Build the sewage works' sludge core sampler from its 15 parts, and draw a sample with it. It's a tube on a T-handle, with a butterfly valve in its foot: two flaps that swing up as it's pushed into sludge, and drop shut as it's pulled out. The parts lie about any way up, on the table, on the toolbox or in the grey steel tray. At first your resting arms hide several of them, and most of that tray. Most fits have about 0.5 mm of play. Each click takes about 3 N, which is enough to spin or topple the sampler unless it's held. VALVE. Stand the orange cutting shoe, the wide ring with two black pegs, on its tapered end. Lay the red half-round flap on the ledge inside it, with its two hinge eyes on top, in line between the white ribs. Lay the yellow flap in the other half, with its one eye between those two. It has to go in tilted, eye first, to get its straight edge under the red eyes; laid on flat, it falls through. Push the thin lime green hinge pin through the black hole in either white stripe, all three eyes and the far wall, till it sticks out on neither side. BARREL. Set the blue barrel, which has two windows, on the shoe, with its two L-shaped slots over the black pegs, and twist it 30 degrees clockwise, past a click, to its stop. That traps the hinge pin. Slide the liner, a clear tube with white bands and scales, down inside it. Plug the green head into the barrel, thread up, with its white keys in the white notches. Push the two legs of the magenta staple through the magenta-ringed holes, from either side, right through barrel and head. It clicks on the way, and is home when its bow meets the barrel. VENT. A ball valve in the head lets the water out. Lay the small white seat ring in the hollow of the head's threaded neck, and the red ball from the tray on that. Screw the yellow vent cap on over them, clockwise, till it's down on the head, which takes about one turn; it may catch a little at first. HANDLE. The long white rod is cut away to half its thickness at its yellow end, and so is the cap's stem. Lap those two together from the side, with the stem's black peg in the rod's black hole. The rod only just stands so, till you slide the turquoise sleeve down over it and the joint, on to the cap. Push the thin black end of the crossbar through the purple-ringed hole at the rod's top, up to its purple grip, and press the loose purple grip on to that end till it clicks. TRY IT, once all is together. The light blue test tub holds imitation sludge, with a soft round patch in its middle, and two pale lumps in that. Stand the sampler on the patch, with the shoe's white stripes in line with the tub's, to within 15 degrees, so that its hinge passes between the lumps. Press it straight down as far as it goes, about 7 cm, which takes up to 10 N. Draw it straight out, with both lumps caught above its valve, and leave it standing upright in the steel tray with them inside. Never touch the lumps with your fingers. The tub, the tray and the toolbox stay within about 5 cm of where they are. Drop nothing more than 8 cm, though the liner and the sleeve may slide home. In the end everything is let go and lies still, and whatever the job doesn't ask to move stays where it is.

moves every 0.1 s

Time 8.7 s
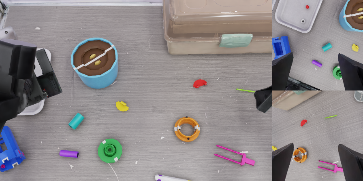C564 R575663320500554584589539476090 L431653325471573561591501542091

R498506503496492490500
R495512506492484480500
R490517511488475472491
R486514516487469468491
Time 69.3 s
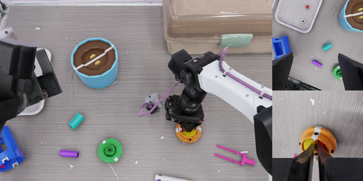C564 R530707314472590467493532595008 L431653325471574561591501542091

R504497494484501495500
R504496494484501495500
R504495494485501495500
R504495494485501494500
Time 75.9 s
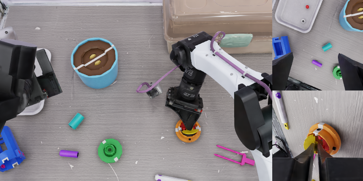C564 R530703315471578445509560580008 L431653325471574561591501542091

R501500498
hold
hold
hold
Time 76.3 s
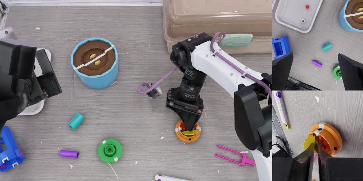C564 R530703314471578444509560580008 L431653325471574561591501542091

hold
hold
hold
hold
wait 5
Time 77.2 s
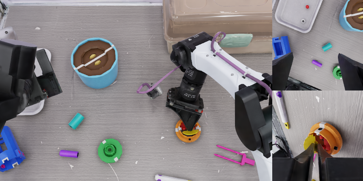C564 R530703314471578445508559580008 L431653325471574561591501542091

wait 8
R500503501501500500500
R499505501
R500506501
R500505500
R500504500
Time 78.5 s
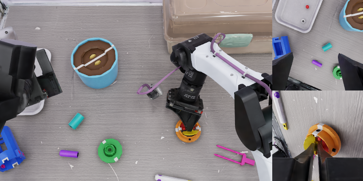C564 R530704314471578445508559580008 L431653325471574561591501542091

R500503500
R499503501
R499503501
R499503501
R499503501
R499503501
R499503501
R500503501
R500503501
R499503501
R499503501
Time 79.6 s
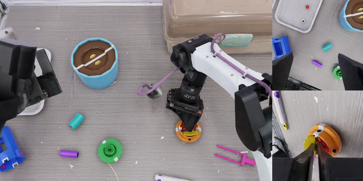C564 R530704314471578445508559580008 L431653325471574561591501542091

R499503501
R499502501
R500502501
R499504502501501500500
R499505503502502500500
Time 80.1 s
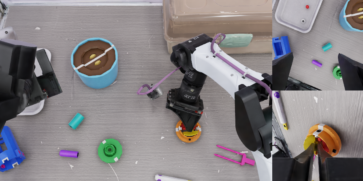C564 R530704314471578445509559580008 L431653325471574561591501542091

R499507504502503500500
R499508506504503501500
R498509508507502501500
R497510510510501502500
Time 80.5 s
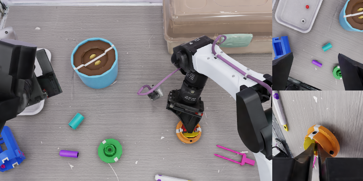C564 R530705313470579447512558580008 L431653325471574561591501542091

R497511511513501502500
R496511512515500502500
R496511513516499501500
R496512513517499501500
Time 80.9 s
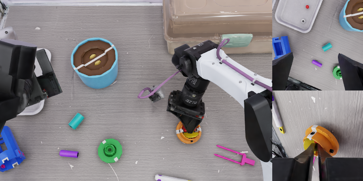C564 R530705314469585457511549587008 L431653325471574561591501542091

R496511513516500501500
R499506510515501500500
R500502510515501500500
R500503511515501500500
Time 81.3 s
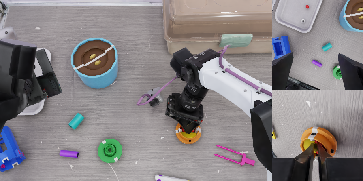C564 R529707314469589467510537592008 L431653325471574561591501542091

R500503511515502499500
R500503511515502499500
R500503511515502499500
R500503512515502499500
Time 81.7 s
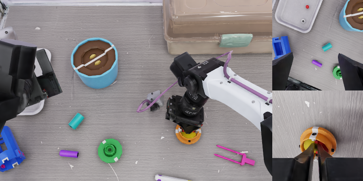C564 R529707313468592478509526596008 L431653325471574561591501542091

R501503512515502499500
R501503512515503499500
R501503512516503499500
R501503513516503499500
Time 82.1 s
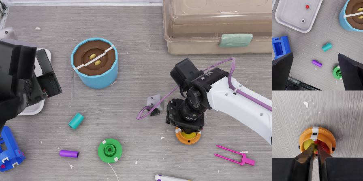C564 R529707313468594489509514599008 L431653325471574561591501542091

R501503513516503499500
R501503513515503499500
R502503509513503499500
R504503505511502499500
